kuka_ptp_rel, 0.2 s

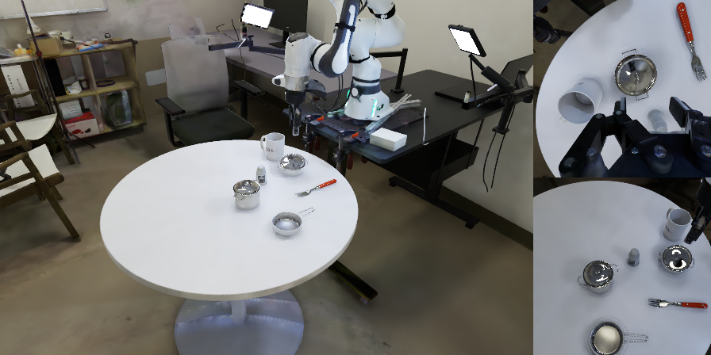R joints 55 7 -50 -159 15 163 20, 382 9 189, 0 0 -100, 49 87 0, 60. Camera 1220 1002 799, -49 -69 -54, -81 58 0

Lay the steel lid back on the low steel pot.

END
